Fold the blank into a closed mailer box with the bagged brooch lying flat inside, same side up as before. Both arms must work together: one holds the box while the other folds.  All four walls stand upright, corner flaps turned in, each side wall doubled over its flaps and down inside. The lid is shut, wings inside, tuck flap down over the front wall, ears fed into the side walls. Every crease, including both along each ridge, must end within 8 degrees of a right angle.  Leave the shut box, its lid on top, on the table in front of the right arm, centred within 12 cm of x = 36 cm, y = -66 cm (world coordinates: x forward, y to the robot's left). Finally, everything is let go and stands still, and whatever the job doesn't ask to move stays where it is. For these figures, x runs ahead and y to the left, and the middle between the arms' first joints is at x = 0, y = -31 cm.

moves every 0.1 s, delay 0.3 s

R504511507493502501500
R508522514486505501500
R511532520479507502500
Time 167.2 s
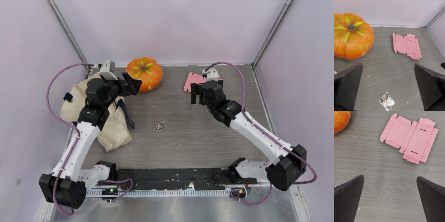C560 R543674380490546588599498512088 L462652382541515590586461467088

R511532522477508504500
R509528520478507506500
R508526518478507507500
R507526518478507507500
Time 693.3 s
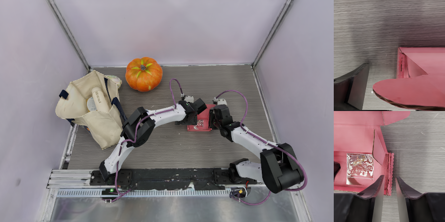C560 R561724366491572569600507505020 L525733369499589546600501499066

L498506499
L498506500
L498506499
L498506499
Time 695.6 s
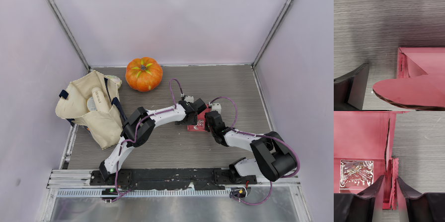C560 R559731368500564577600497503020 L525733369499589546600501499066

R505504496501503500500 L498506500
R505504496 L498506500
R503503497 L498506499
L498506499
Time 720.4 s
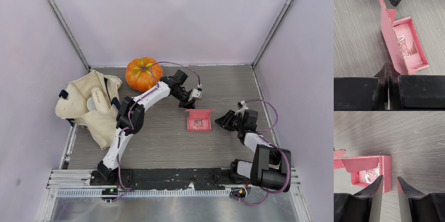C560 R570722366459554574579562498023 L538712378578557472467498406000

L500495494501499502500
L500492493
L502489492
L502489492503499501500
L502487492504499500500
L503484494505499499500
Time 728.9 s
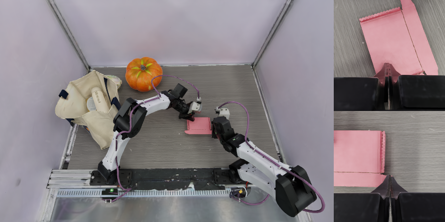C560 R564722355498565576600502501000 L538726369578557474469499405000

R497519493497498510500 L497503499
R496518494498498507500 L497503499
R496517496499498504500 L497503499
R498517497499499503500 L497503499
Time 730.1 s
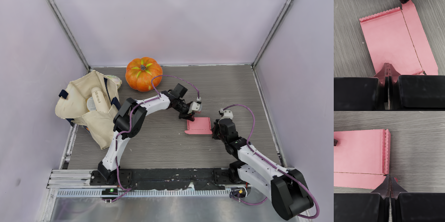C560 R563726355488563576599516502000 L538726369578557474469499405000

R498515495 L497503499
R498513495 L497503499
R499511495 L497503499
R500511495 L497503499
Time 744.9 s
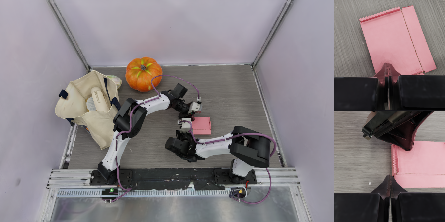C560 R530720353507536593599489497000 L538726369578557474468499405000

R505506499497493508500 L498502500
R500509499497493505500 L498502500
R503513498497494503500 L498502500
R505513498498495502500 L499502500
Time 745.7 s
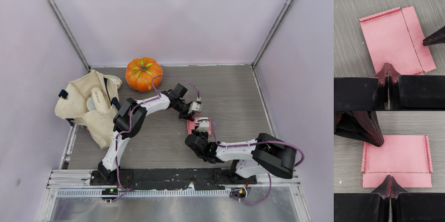C560 R542724353502540591600496499000 L538726369578557474468499405000

R498510498498496502500 L498502500
R498511498498496501500 L498502500
R498512497498496501500 L498502500
R499512497497496501500 L498502500
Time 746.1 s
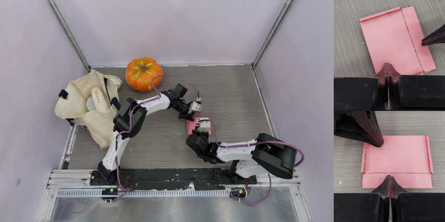C560 R541724353501540592600498500000 L538726369578557474468499405000

R498511497498496501500 L499502500
R498511497498496501500 L499502500
R498512497497496501500 L499502500
R499510497497497501500 L498502500
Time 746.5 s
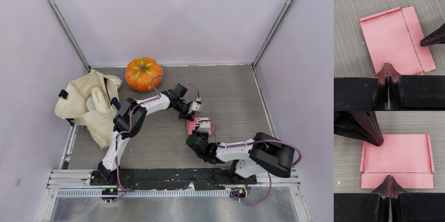C560 R541725353501540592600498500000 L538726369578557474468499405000

R498508497498496501500 L498502500
R499508497498496501500 L498502500
R499508497498496501500 L498502500
R499508497497497501500 L498502500
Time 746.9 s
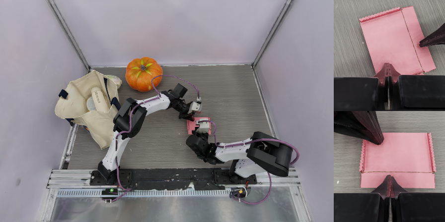C560 R541726353501540592600498500000 L538726369578557474468499405000

R499507497497497501500 L499502500
R498504498 L499502500
R499502499 L499502500
L498502500
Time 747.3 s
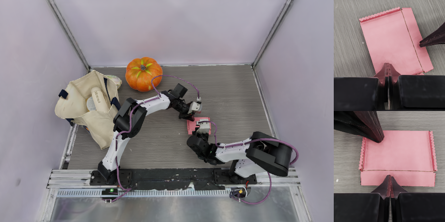C560 R541727353499541591600499501000 L538726369578557474468499405000

L498502500
L498502500
L498502500
L498502500
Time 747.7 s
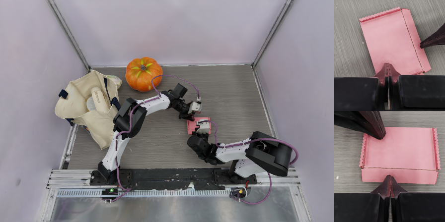C560 R541729352497542591600499503000 L538726369578557474468499405000

R501500501 L498502500
R501502501 L499502500
R500503502 L499502500
R500505502 L499502500
R500506502 L498502500
R500505502 L498502500
R500504502 L498502500
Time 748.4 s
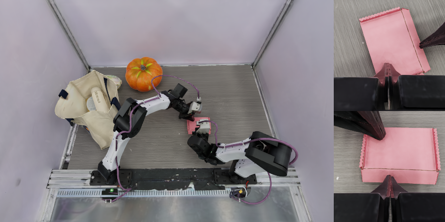C560 R541729353497542591600500503000 L538726369578557474468499405000

R499504502 L498502500
R499504502 L499502500
R499504502 L499502500
R500504502 L499502500
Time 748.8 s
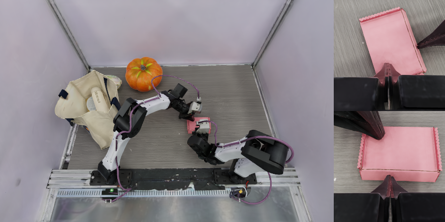C560 R541730353498542591600500503000 L538726369578557474468499405000

R500503502 L498502500
R500503501 L498502500
R499502500 L498502500
R499502500 L498502500
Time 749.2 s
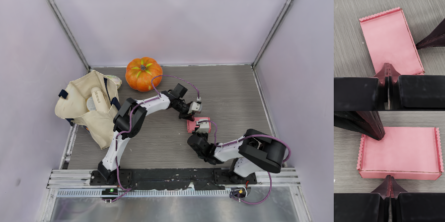C560 R541731354498542591600500503000 L538726369578557474468499405000

R499502500 L498502500
L498502500
L499502500
L499502500
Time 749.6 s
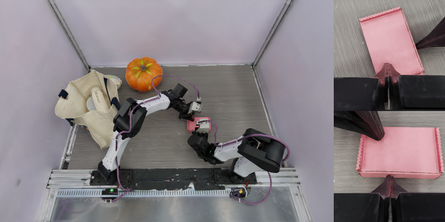C560 R541731354498542591600500503000 L538726369578557474468499405000

L499502500
L498502500
L498502500
R500500501 L498502500
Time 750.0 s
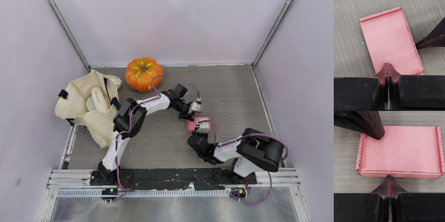C560 R541731354498542591600499503000 L538726369578557474468499405000

L498502500
R500500502 L499502500
L499502500
R500500502 L499502500
L498502500
L498502500
L498502500
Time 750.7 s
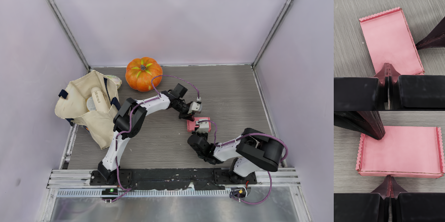C560 R541732355497542591600499503000 L538726369578557474468499405000

L498502500
L498502500
L498502500
L499502500
L499502500
R500499497 L499502500
R500499494 L498502500
R500498492 L498502500
R502498490 L499502500
R503497489 L499502500
R505497489 L499502500
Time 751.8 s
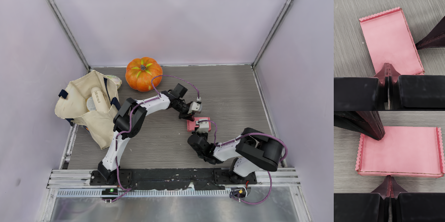C560 R541732355497542591600499503000 L538726369578557474468499405000

R507499491501503498500 L498502500
R508500494501503498500 L498502500
R508501496501503498500 L498502500
R508501497501503498500 L498502500
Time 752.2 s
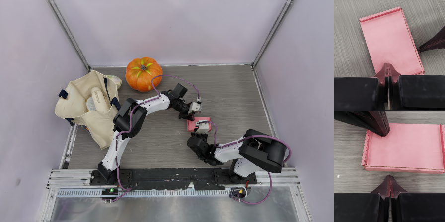C560 R539731352495542591600501505000 L538726369578557474468499405000

R507501497501502498500 L498502500
R507501497 L498502500
R506501497 L498502500
R505501498 L499502500
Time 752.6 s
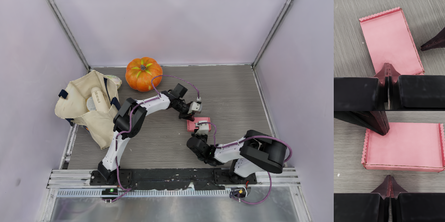C560 R540731352496542591600501504000 L538726369578557474468499405000

R503499499 L499502500
L499502500
L498502500
L498502500
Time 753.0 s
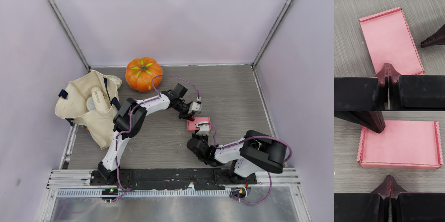C560 R541731351498542591600499503000 L538726369578557474468499405000

L498502500
L499502500
L499497500
L499493500
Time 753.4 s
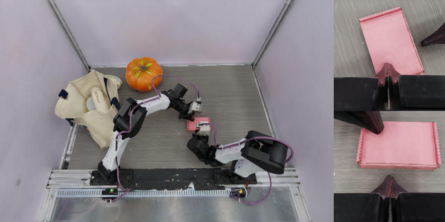C560 R542731351498541591600499503000 L538726369578557474468499405000

L499488500
L499484500
L499485500
L500485501
L501485502
L502485503
L502485504
L503484504
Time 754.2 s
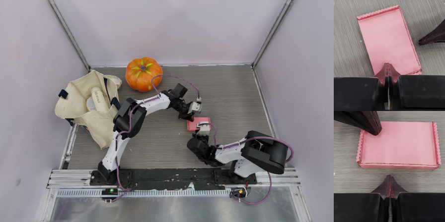C560 R542731351498541591600499503000 L537726368576558473469497405000

L503485504
L503485503
L504485504502499498500
L505485505503500497500
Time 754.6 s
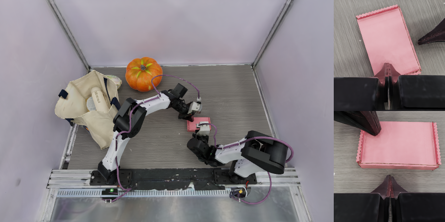C560 R542731351498541591600499503000 L537726368576559473469496405000

L506485505503500496500
L506486505503500496500
L507486505503500495500
L507486505503500495500
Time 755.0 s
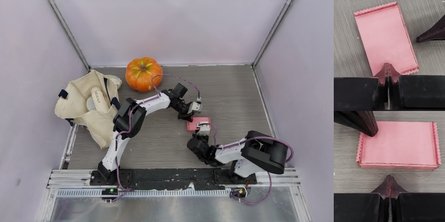C560 R542731351498541591600499503000 L536726367574561472470494405000

L507487505503500495500
L507488504503501495500
L507490504503501495500
L505494503502501496500
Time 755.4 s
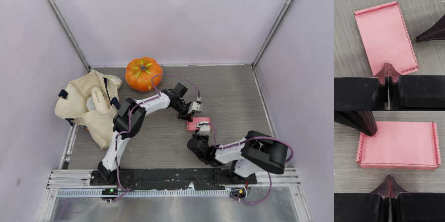C560 R542731351498541591600499503000 L536725367574561473470494405000

L504497501501501497500
L502499499
L501500498
L500500497
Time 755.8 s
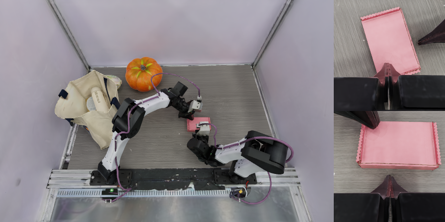C560 R542731351498541591600499503000 L537723369576560475470498405000

L500501497
L500501497
L499502498
L499502499
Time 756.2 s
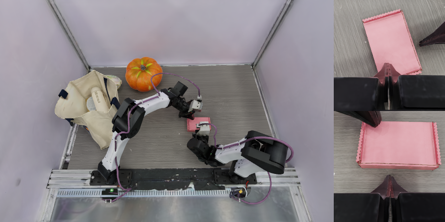C560 R542731351498541591600499503000 L537722369577559475470499405000

L499502499
R504491497498500500540 L492501498499496500540
R508481495496500500540 L485500497499493499540
R520474493492501500540 L478499495499490498540
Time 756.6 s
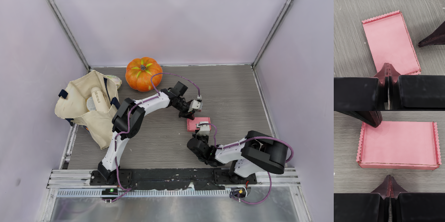C560 R542731351498541591600499503000 L538722369577558474469499405000

R529471493490502501540 L476497497499488497515
R538475493487503498540 L478500503500486496511
R543480490485503496534 L478505506500485496505
R542488489484500494511 L480511506500484496500
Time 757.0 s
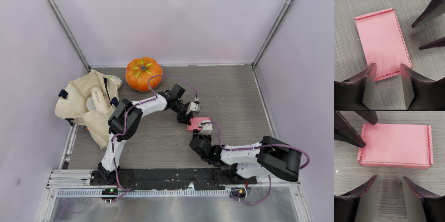C560 R544725350496543590600501504047 L534722365579557476473497404045

R540494490484498493505 L480513505500484496500
R538497491484497494500 L486515508501485496500
R534496492485495495500 L492516511502486497500
R531493493486494497500 L497517514503487497500
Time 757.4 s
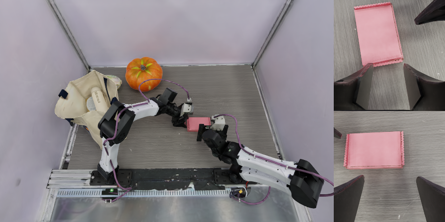C560 R556717349499551586600505498087 L528721362583553483483496402052

R528489494488493499500 L497520513503487498500
R515490496492493499500 L497518511502489499500
R511489496493492500500 L498517510502491501500
R508489497494492500500 L499516510501493501500
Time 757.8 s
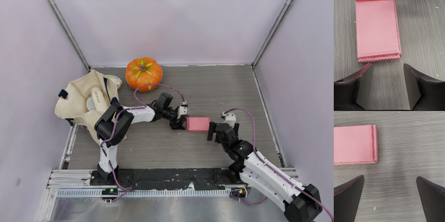C560 R569717348504561579600501494087 L526724362587548491491497400052

R514486500495494501500 L498518508501494503500
R510485502498496501500 L496520505500495504500
R505486502499494502500 L495523503499495505500
R503487502499494501500 L495525503498495505500
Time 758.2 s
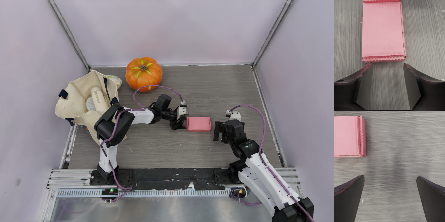C560 R576717346503569573600499496087 L527724363589545496495499400052

R504486503500496502500 L495526503498495505500
R507484504500497501500 L494527503498495505500
R505485504500497501500 L494528502498496505500
R506486504500497501500 L494529502497496506500
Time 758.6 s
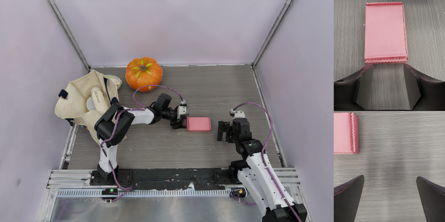C560 R579717345502572570600499498087 L527723364590544497496501400052

R505487504500497501500 L494530501497496506500
R503487504501497501500 L494530501497496506500
R500487505502497501500 L494529501497496506500
R498487505503498501500 L493528501497496506500
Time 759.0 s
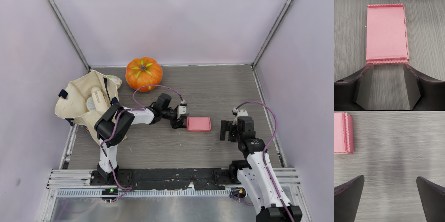C560 R582716345502573568600499498087 L527723365590544497496501400052

R498487506503499501500 L493528502497496506500
R498487506503499501500 L493526501497496505500
R499487506503500502500 L495518500498497504500
R499488505503500501500 L498507500
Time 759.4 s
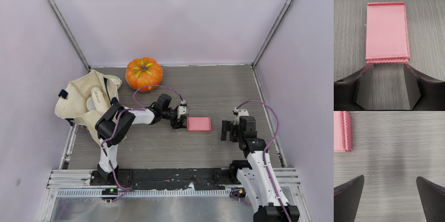C560 R583716345501574567600499500087 L527725365589545498497501400052

R499493503 L501498502
R499498501 L501496502
L501496501
L501496500
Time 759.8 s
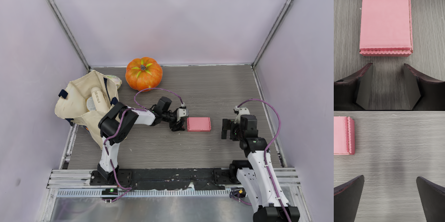C560 R583713346500572569600500500087 L525732364587549499500498400052

L501496500
L501497500
L501496500
L501497500
L501497500
L501497500
L501497500
L501497500
L501497500
L501497500
L501497500
L501497500
L501497500
L501497501
L504497501
L508497501
L509497501
L510497501
L508500500
L507502501
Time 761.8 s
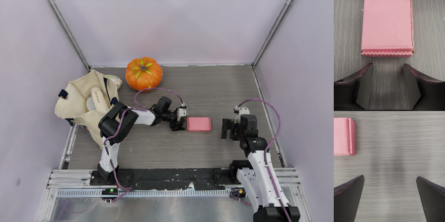C560 R582712346500572569600500500087 L526731365587549500500498400052

L510503503
L515504505
L520506506
L522511506499498503500
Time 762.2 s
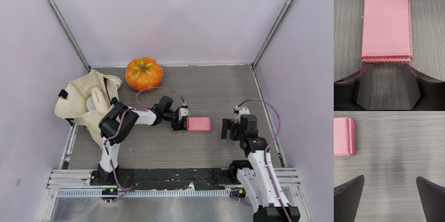C560 R582712346500572569600500500087 L528729365588548499500499400052

L521518505497498504500
L520521505497497505500
L520522505496497505500
L520522505496497506500
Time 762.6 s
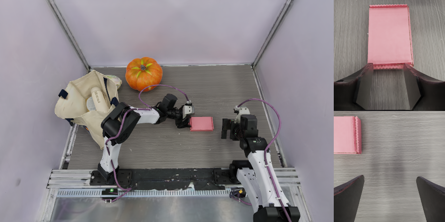C560 R582712346500572569600500500087 L536725367590544499498502400052

L520521505497497506500
L520521505497497506500
L519522505497497506500
L520522506497497505500
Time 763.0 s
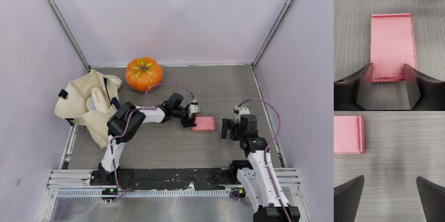C560 R582712346500572569600500500087 L542725368590544499498501400052

L520522506497497505500
L520522506497497505500
L520522506497497506500
L520522506497497506500
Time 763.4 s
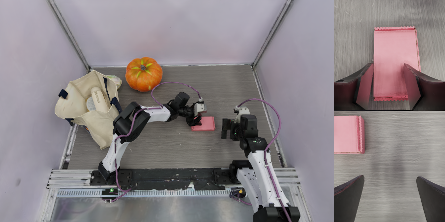C560 R582712346500572569600500500087 L551725370590544499498501400052

L520523505497497506500
L520523505497497506500
L518524505497498506500
L515524505497498506500
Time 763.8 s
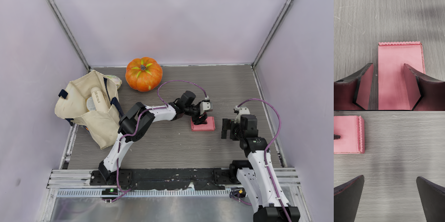C560 R582712346500572569600500500087 L557725372590544499498501400052

L512524504497497505500
L506525502497497506500
L505524501497497505500
L505524502498498505500
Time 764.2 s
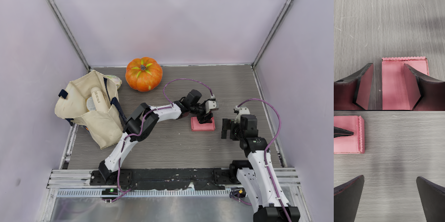C560 R582712346500572569600500500087 L564725373590545499498501400052

L505524502498498505500
L506524502498498505500
L506525502498498505500
L506525502498498505500
